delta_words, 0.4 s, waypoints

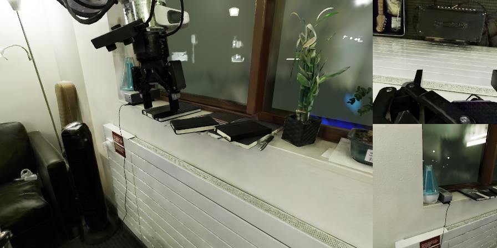R -62 129 453, 10 99 -7, -75 12 65, 88. Camera 250, -1 34 94, 100 2 0

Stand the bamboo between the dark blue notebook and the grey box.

R right 188 up 3 away 28 tipaway 19 cw 14 tipright 18
